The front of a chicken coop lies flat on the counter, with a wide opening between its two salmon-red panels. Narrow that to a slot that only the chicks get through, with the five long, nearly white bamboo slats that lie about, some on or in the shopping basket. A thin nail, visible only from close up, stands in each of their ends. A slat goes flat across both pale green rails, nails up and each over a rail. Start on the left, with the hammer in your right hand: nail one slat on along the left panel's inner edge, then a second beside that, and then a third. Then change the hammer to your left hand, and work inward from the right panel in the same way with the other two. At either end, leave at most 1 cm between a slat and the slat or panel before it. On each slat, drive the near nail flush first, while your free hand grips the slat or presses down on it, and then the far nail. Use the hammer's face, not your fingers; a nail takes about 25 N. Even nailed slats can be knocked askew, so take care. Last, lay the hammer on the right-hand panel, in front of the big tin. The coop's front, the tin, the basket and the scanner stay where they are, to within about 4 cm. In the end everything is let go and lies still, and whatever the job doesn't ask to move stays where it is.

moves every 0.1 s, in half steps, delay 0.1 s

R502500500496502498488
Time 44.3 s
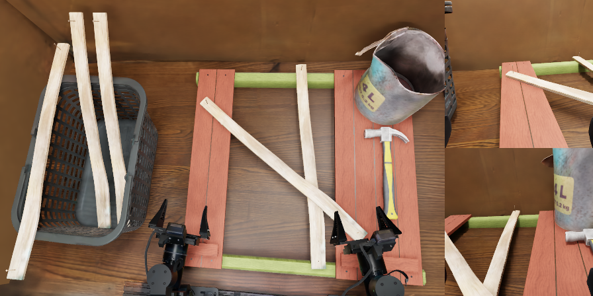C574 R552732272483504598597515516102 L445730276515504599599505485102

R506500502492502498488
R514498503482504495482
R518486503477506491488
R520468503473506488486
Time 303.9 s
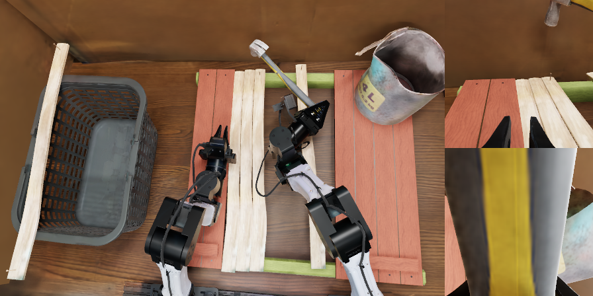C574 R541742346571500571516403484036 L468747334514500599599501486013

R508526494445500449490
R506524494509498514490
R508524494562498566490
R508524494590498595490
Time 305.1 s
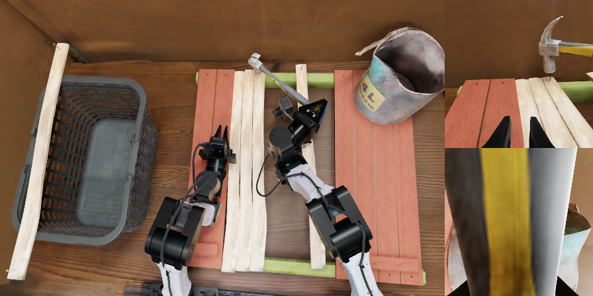C574 R541743346571501571505400496036 L468747334514500599599501486013

R506528494539498542490
R506530494477498481490
R506536494419498425490
R506538494388500394490
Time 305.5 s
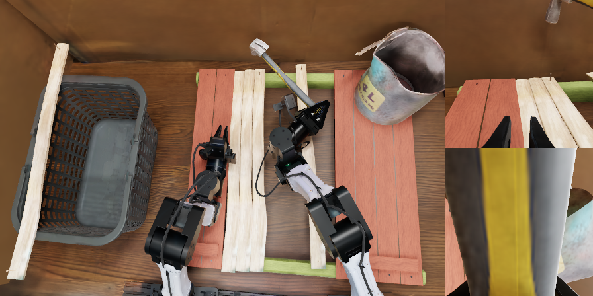C574 R541742346571500571516403483036 L468747334514500599599501486013

R506536494443498449490
R506534494507498512490
R506530494562498566490
R506530494590498595490
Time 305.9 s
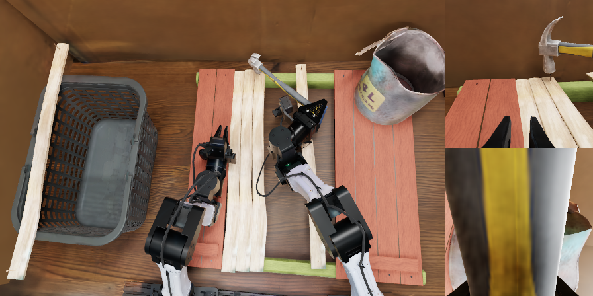C574 R541743346571501571505400496036 L468747334514500599599501486013

R506532494537498542490
R506532494477498479490
R508536494419500425490
R508540494390500394490
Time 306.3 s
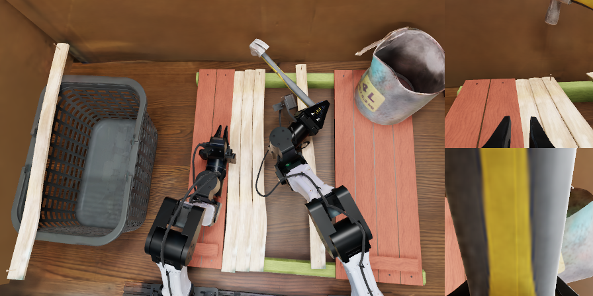C574 R541742346571500571516403483036 L468747334514500599599501486013

R506540494443498449490
R506538494505498512490
R506534494562498566490
R506534494590498595490
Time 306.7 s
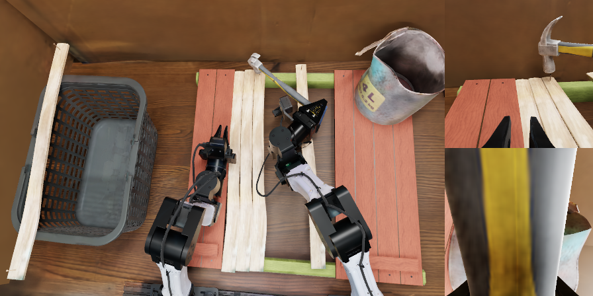C574 R541743346571500571505400495036 L468747334514500599599501486013

R508534494537498542490
R508536492475498479490
R508540492419500425490
R508542492387500392490
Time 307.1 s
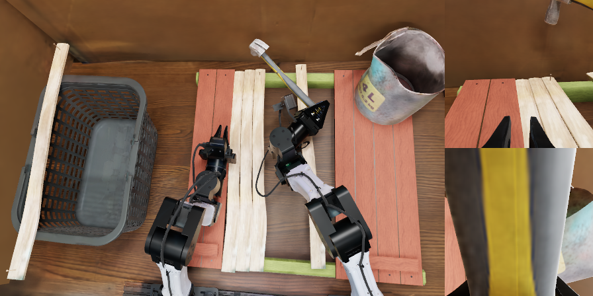C574 R541742346571500571516403483036 L468747334514500599599501486013

R508542494443500449490
R508542494505498512490
R506536494528498534490
R508534492522498527490
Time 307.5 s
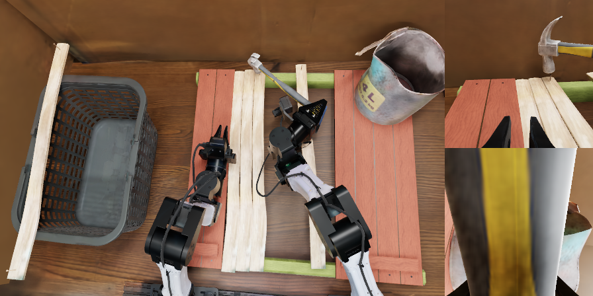C574 R541743346571500571503400497036 L468747334514500599599501486013

R508534492507498512490
R508534492
R508536492
R508536492494500498490
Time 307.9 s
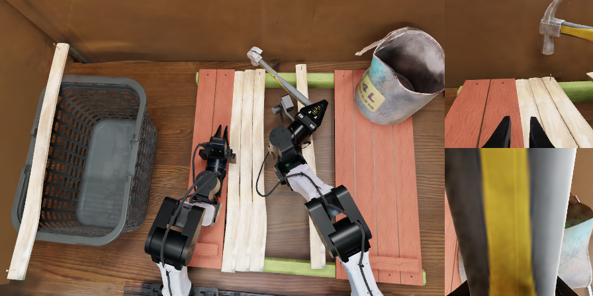C574 R541743346571500571509401491036 L468747334514500599599501486013

R506530494494498498490
R504524498
R504516500
R502510500
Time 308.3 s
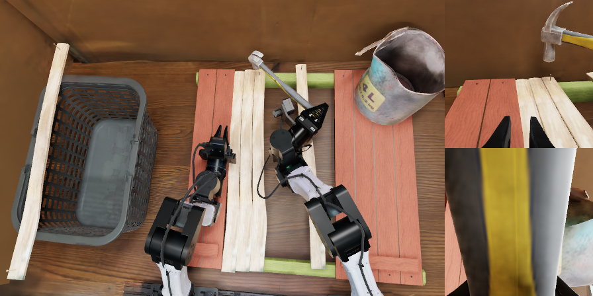C574 R542747345570501571509401493036 L468747334514500599599501486013

R500504500
hold
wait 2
R502494500506502506490
R504486500515502513490
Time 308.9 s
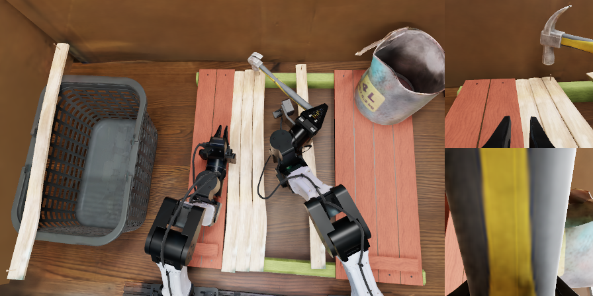C574 R542747345570502571509401493036 L468747334514500599599501486013

R504486500540500540490
R504488500564500562490
R502488500521500521490
R504486500472502470490
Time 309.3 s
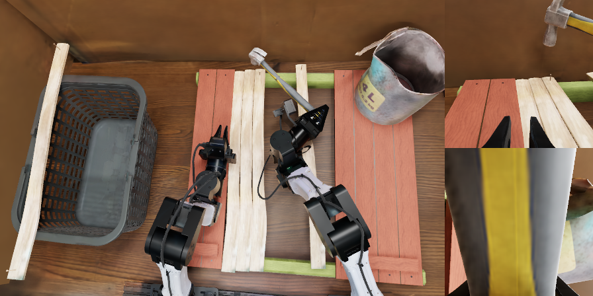C574 R541747345569501572528407475036 L468747334514500599599501486013

R504490500423502420490
R504490500398502394490
R504490500453502451490
R504490500515502515490
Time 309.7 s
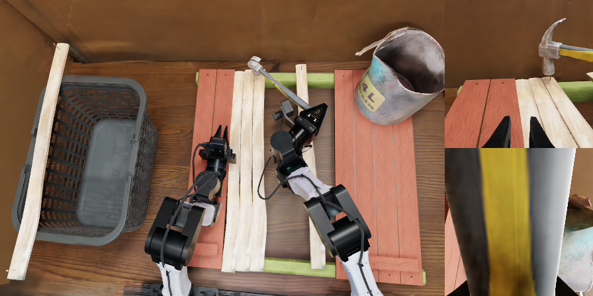C574 R542746345569500572498400503036 L468747334514500599599501486013

R504496500556502559490
R504492500587502589490
R504486500543502542490
R504486500485502483490
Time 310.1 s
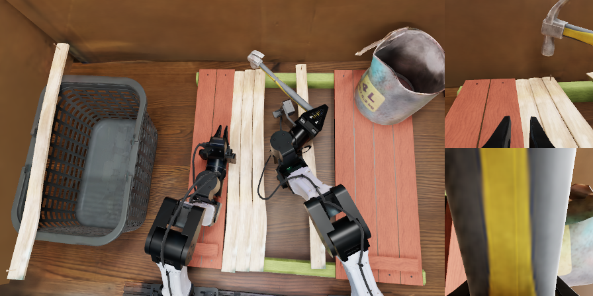C574 R541747345569501572525406477036 L468747334514500599599501486012

R504492500430504428490
R504494500398504396490
R504492500453502451490
R504488500517502515490
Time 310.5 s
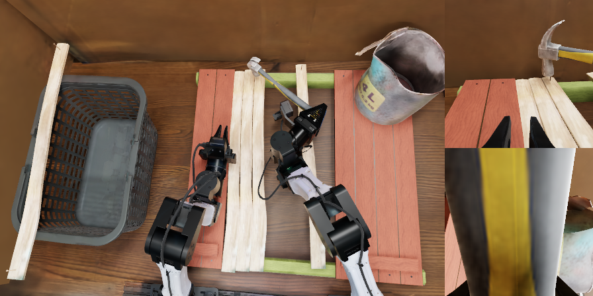C574 R541747345569501572498400503036 L468747334514500599599501486012

R506496498556504559490
R506494498587504591490
R506492500541504542490
R506490500485504483490
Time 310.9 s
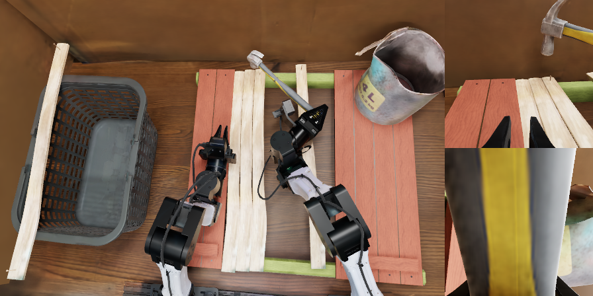C574 R541748345569501573525406478036 L468747334514500599599501486012

R506492498430504426490
R506492500400504396490
R506492500453504453490
R504492500517504515490
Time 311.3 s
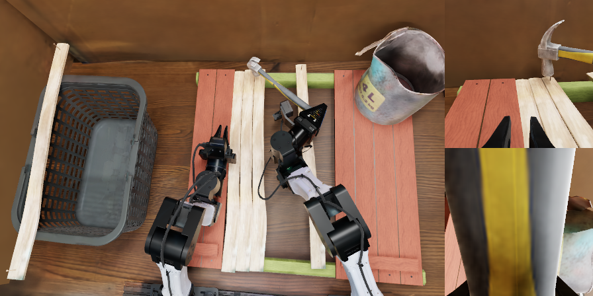C574 R541747345569501573497400504036 L468747334514500599599501486012

R506496498558504561490
R506494498587504591490
R506488498541504542490
R506488498485504481490
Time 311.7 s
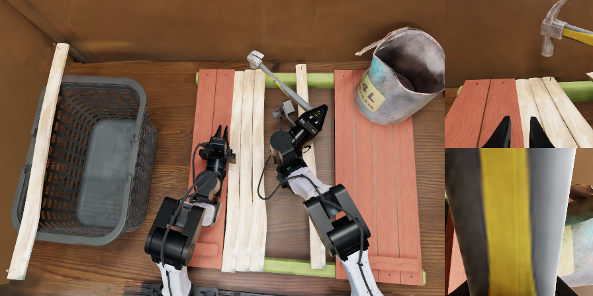C574 R541748346569502573526406478036 L468747334514500599599501486012

R506488498430504426490
R506492498400504396490
R506494498453504451490
R506492498515504515490
